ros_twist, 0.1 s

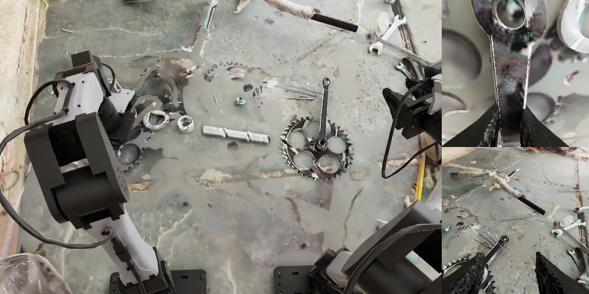R 340 -313 210, 85 37 -38, 39 -92 -1, 50. L 333 270 26, -5 0 -100, -24 -97 1, 19. Camera -12 27 865, 35 0 -94, -3 -100 -2

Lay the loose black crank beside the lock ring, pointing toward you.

right_twist: {linear: {x: 0.000, y: 0.000, z: 0.000}, angular: {x: 0.00, y: 0.00, z: 0.00}}
right_gripper: {position: 0.050}
left_twist: {linear: {x: 0.003, y: 0.001, z: 0.001}, angular: {x: -0.04, y: 0.00, z: 0.00}}
left_gripper: {position: 0.000}
